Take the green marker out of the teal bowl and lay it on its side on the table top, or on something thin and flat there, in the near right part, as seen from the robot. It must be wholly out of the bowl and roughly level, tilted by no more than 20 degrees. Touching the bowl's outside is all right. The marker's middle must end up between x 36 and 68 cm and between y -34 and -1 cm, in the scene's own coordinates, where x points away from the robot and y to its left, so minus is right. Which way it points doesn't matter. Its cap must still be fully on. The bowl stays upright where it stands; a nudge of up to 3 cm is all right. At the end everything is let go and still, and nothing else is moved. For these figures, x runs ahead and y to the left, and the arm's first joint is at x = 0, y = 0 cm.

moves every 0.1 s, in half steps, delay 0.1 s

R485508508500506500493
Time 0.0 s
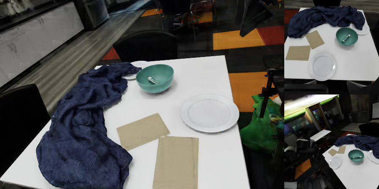C536 R555554376430569518523498597074

R473514516500510500494
R449528530499518501492
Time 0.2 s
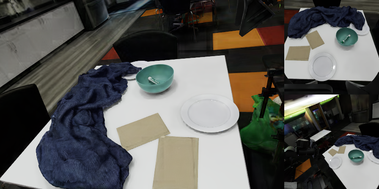C536 R554554376429568518523498597067

R432542541499526499495
R428550545499530499500
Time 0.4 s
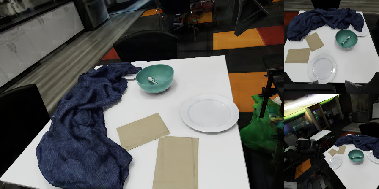C536 R551555377429567520525498597061

R428550548500534500496
R426544550500536503492
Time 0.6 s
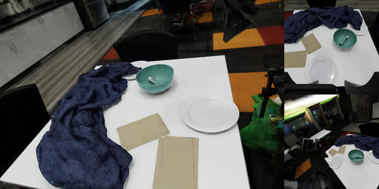C536 R546559380431569523531499595059

R421542553502536504500
R442532542500528503500
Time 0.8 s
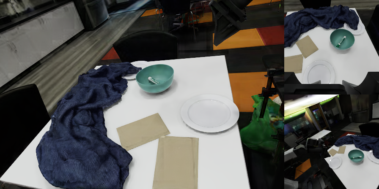C536 R540562383433568528538499593054

R444538542500530503492
R443542543499532501492
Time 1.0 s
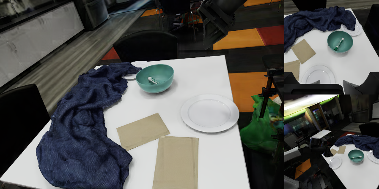C536 R535564386434568532543499590052

R429550550500536500500
R447548539500528500500
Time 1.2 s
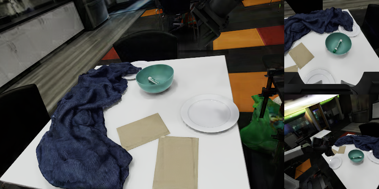C536 R531565388435567536549500587047

R451552540500528497492
R450552541499530499492
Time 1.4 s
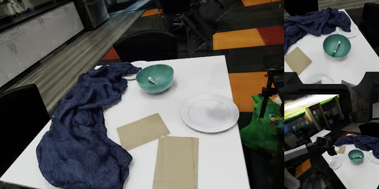C536 R526568391437567540554500584045

R433558548500534500500
R454556537500528497500
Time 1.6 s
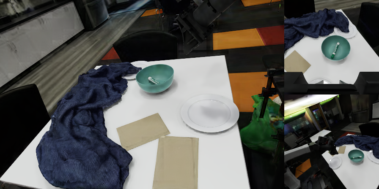C536 R521570393439566543558501581040

R458564538498530496492
R456564541498532496493
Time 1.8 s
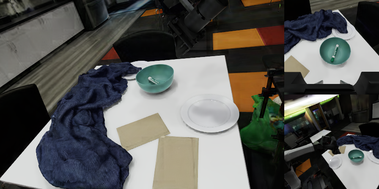C536 R517573396441566547563501578038

R442568547500534497500
R464566535500528494500
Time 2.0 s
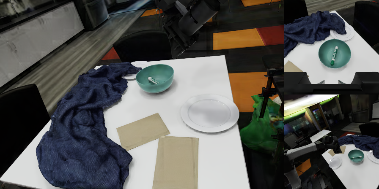C536 R511575398443565550568503574033

R476572533499526492500
R482568529498526490500
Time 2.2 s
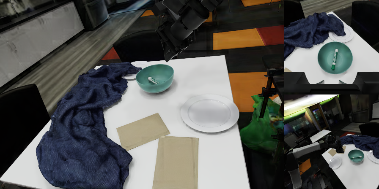C536 R507578401445564553572503570035

R475564531498526493500
R485570526498524490500
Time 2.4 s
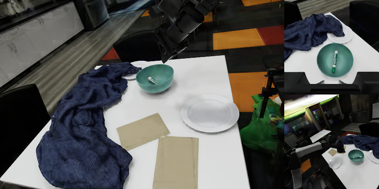C536 R503579403446563556575505566034

R497574521496522486500
R508570518496518483500
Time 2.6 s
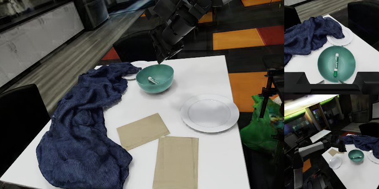C536 R500580404447562558577506563034

R511566515496514483500
R513564512496514483500
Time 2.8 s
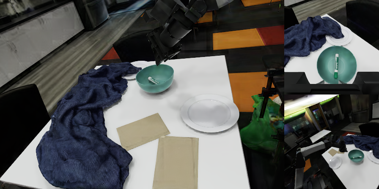C536 R499582405449562559579507561034

R512564513498514485500
R511568515498514485500
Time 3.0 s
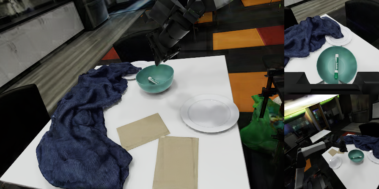C536 R498582406450562560580507560034

R512572513497512482500
R512570513497512482500
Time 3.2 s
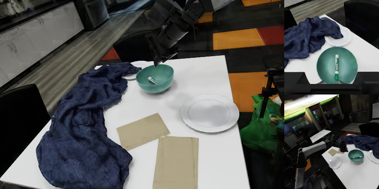C536 R497583406451562561581507558034

R516564512497510482500
R522560509497510482500
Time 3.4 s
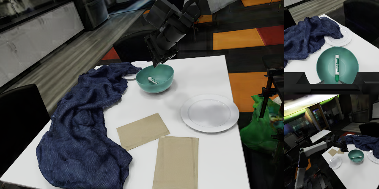C536 R496584407452562561582507557034

R523556507499508483500
R523556507498508485500
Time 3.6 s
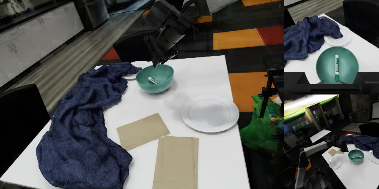C536 R496584407452563562582507557034

R522556506498506485500
R522556506498506485500
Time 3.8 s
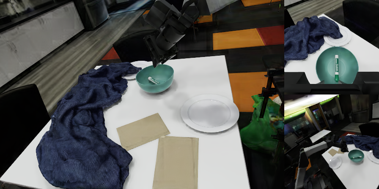C536 R496584407453563562582507556034

R520554504498506485500
R519544503498504487500
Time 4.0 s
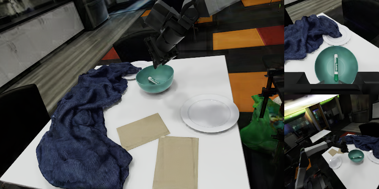C536 R497587407455564562583505556034

R513524503499502492500
R507504504
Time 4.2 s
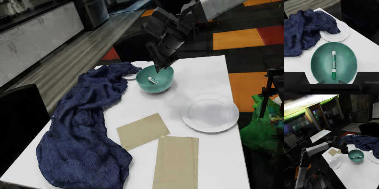C536 R498591407458566562584502555034

R503498503
R503498503
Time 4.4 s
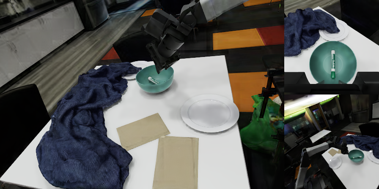C536 R498592408459566562584501554034

hold
R500496500
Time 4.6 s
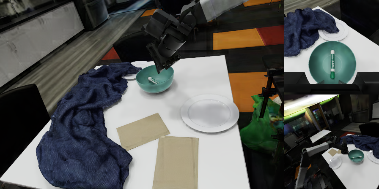C536 R499592408459567562584501554034

R497492500
R496488499
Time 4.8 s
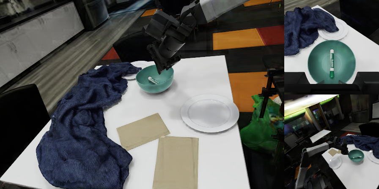C536 R499593408460567562584500554034

R496490499
R496490499
R496490499
R496490499
R496490499
R496490499
R496490499
R496490499
R497490500
R497492500
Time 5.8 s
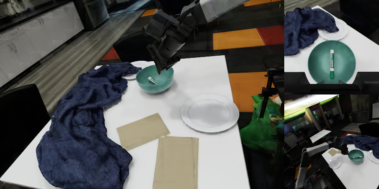C536 R499593408459567562584501554034

R497492500
R499492499
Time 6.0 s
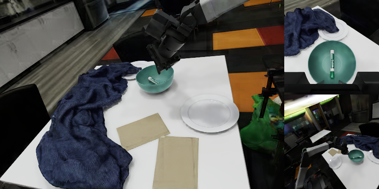C536 R499593408459567562584501554034

R499494499
R492500512
R484506524
R469520544
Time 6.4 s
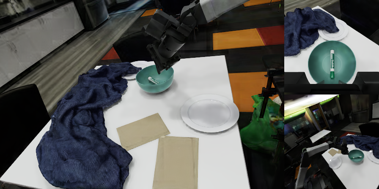C536 R499592408459566563584501554034

R457536563
R465558554
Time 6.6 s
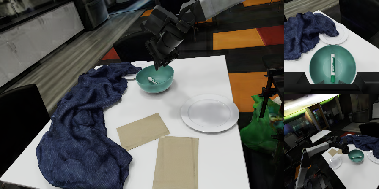C536 R496588412457563564584504554034

R476598548492498488500
R477618541491496484500
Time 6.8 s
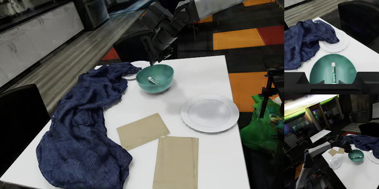C536 R493588418456561566585505552034

R478608528492494485500
R489610522491494484500
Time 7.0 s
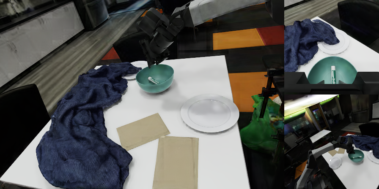C536 R489593422456561566585505552034

R498612517491494484500
R497608513491494486500
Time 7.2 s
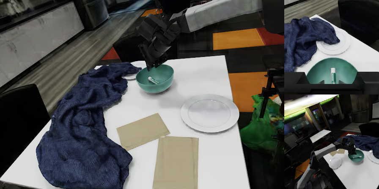C536 R488597424457561566585505552034

R503610508491494486500
R503602503492494488500
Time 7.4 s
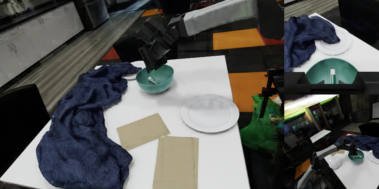C536 R488601426457562566585504552034

R500590500494496492500
R499584499494496492500
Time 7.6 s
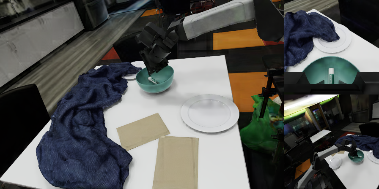C536 R488604427458563565585503552034

R501586496494496492500
R504590496492496491500
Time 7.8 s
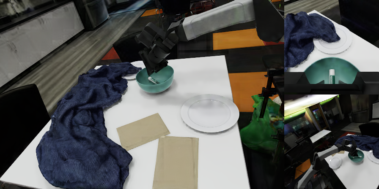C536 R487605427457562565585503552034

R507588495492496491500
R507586495492496491500
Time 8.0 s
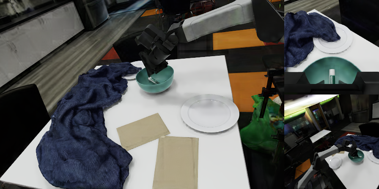C536 R487606427457562565585504552034

R510588495491496489500
R510582495492496491500
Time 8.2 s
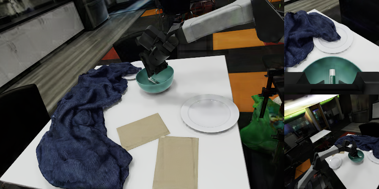C536 R487607427457562565585504552034

R510580495492496491500
R511578494492496488500
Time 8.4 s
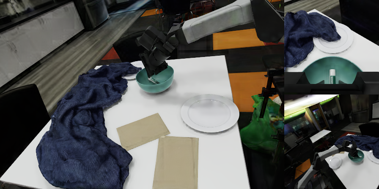C536 R487608427457562565585504552034

R508566494492496491500
R507562495492496491500
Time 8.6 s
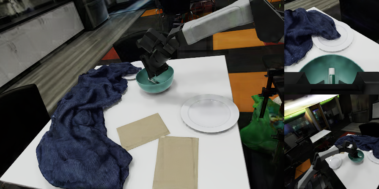C536 R487609427457563565585503553034

R505556497494496492500
R505542497495498493500
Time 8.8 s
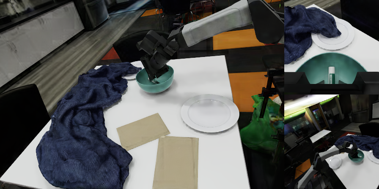C536 R488613427458565564585503553034

R501516499
R499496499500500500474
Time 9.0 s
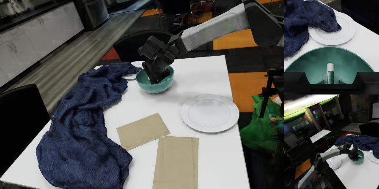C536 R488617426459566563584501554034

R499496499500500500474
R501498499500500500487
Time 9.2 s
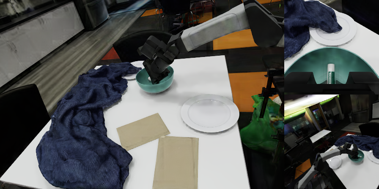C536 R488617426458566562584502554018

R501498499500500500494
R501498499500500500494
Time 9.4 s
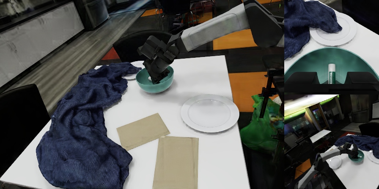C536 R488617426458566562584502554015

R501498499500500500494
R501476499
R499454499501500501490
R501418499502500504490
R500382500505500510490
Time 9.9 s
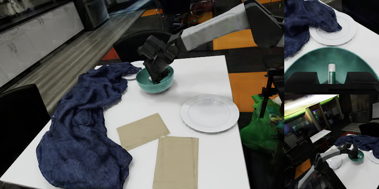C536 R488616426459567562584501554015

R510356501505500510490
R507358501505500510490
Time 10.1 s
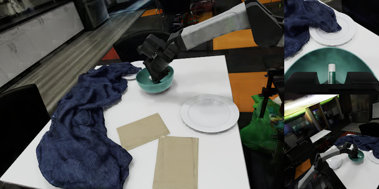C536 R489615426460568562584501554015

R513336503505500512490
R519352503505500510490
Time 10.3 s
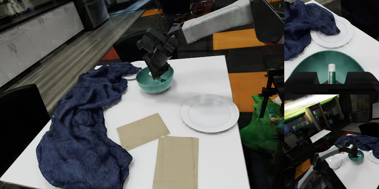C536 R490609426459567562584501554015

R527368505503502505490
R523394504
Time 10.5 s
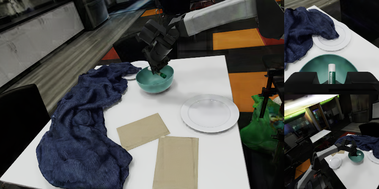C536 R491602426459566562584502554015

R516418500
R508430499503500505490
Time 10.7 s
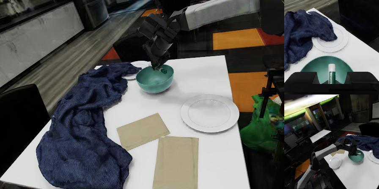C536 R492599426460567562584501554015

R503430500503500508490
R500428500503500508490
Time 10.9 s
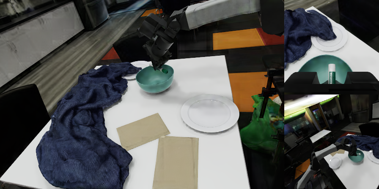C536 R493599426461568562584500554015

R499428501505500510490
R497430503503500511490
